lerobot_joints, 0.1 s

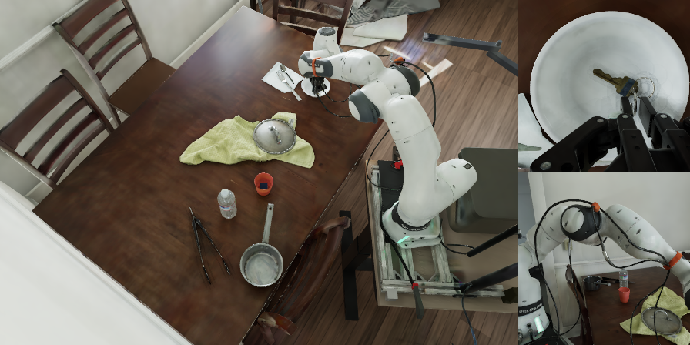R joints -53 57 -15 -76 18 130 -104, 314 -662 31, -1 1 -100, -50 87 1, 15. Camera 502 484 1363, 3 -46 -89, -100 -7 0
{"j1.pos": -53.3, "j2.pos": 57.2, "j3.pos": -15.3, "j4.pos": -75.7, "j5.pos": 18.0, "j6.pos": 129.5, "j7.pos": -103.7, "grip.pos": 17}

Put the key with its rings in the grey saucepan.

{"j1.pos": -53.9, "j2.pos": 58.0, "j3.pos": -14.7, "j4.pos": -74.6, "j5.pos": 17.9, "j6.pos": 129.9, "j7.pos": -104.1, "grip.pos": 0}
